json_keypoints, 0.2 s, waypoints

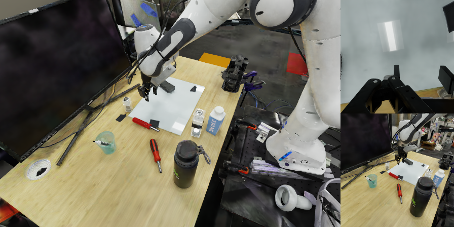R 641 -19 89, -1 2 -100, 22 98 1, 58. Camera 270 560 717, 28 -61 -74, -91 -41 0
{"arm": {"points": [641.8, -21.1, 209.1, 632.5, -57.3, 88.5, 649.4, 19.1, 89.7]}}

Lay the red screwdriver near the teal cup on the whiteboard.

{"arm": {"points": [631.5, 22.0, 212.1, 624.1, -15.2, 92.1, 636.7, 60.0, 92.2]}}
